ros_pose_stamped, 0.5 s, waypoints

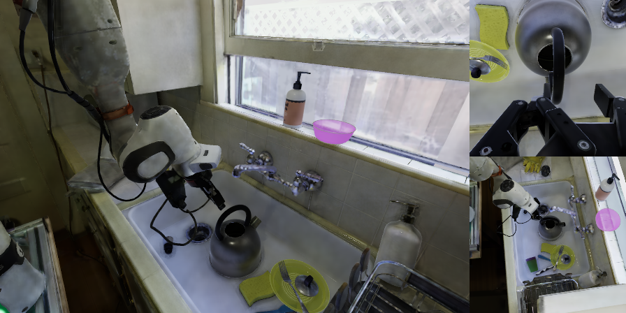R 508 -69 95, 42 -7 -90, 13 99 -1, 56. Camera 173 -534 559, 58 67 -47, 76 -65 1
pose: {position: {x: 0.5076, y: -0.0688, z: 0.0954}, orientation: {x: 0.064, y: 0.974, z: -0.022, w: 0.218}}
gripper: {position: 0.0558}

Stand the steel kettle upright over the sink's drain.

pose: {position: {x: 0.5176, y: -0.0833, z: 0.0906}, orientation: {x: 0.070, y: 0.972, z: -0.029, w: 0.224}}
gripper: {position: 0.0553}
